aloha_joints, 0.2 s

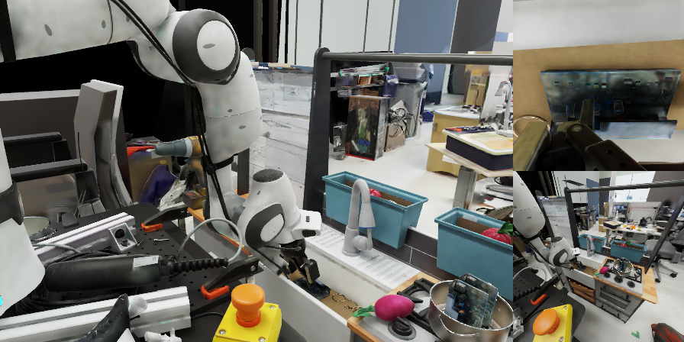R joints 8 79 -2 -91 -3 192 10, 642 77 -70, 36 3 -93, -2 100 3, 72. Camera 70 -558 512, 53 79 -31, 83 -56 0
[0.142, 1.387, -0.041, -1.594, -0.048, 3.356, 0.177, 0.80]

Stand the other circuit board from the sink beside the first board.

[0.158, 1.418, -0.059, -1.540, -0.032, 3.324, 0.190, 0.80]
